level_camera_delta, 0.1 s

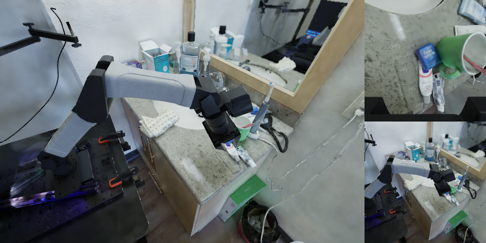R 170 436 327, 38 88 29, 86 -45 23, 38. Camera 518, 1 70 71, 100 -1 0

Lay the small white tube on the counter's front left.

R509504493499504500501
